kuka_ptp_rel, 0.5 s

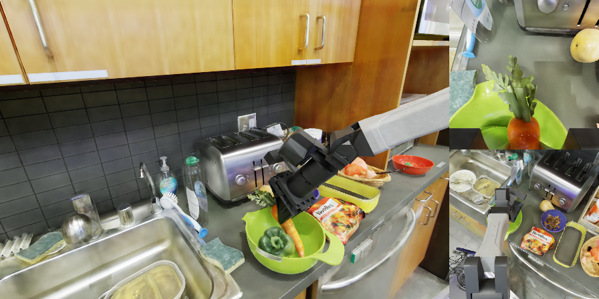R joints 33 111 82 -25 12 27, 404 245 94, 60 14 -78, 9 -99 -11, 29. Camera 79 613 469, 80 -49 -34, -54 -84 -7

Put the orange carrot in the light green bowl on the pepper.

PTP_REL {A1 -0.10, A2 -0.08, A3 -0.06, A4 0.11, A5 -0.29, A6 0.01}
GRIP(45.1)
